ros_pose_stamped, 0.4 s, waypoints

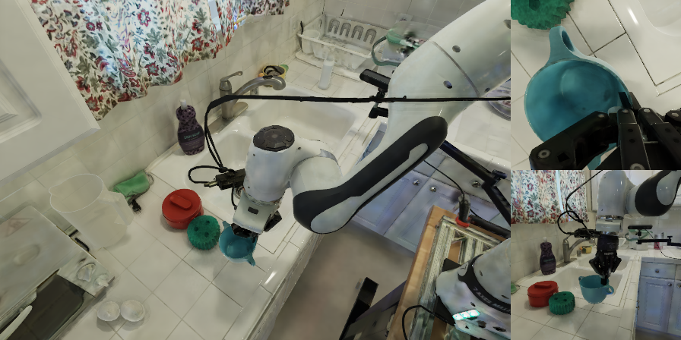R 528 210 116, 6 9 -99, -55 -83 -11, 3. Camera 344 476 766, 36 -54 -76, -83 -56 0
pose: {position: {x: 0.5277, y: 0.2097, z: 0.1165}, orientation: {x: -0.956, y: 0.289, z: -0.017, w: 0.053}}
gripper: {position: 0.0033}

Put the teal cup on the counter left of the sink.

pose: {position: {x: 0.5072, y: 0.3125, z: 0.0818}, orientation: {x: -0.982, y: 0.175, z: -0.010, w: 0.068}}
gripper: {position: 0.0001}
